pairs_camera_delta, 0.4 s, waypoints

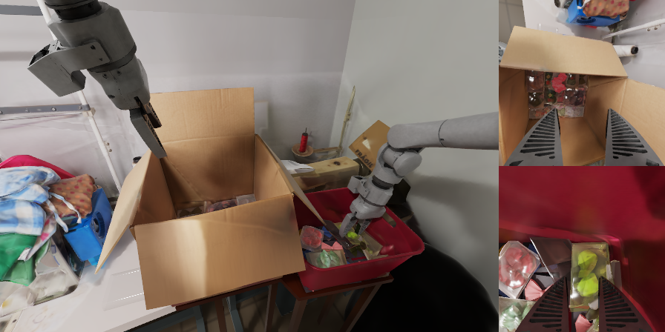R 373 248 745, -11 82 57, 97 -3 22, 55. L -206 -65 452, 4 56 83, -35 -77 53, 86. Base. Camera 662, 1 -85 -53

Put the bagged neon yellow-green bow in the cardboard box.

R: position x=+1 y=+7 z=+1 rotation rx=-0.2 ry=+0.1 rz=+0.1 grip=-1 | L: position x=+0 y=+0 z=+0 rotation rx=+0.0 ry=-0.1 rz=+0.0 grip=+1 | base forward=+0 left=+0 turn_left=+0.0
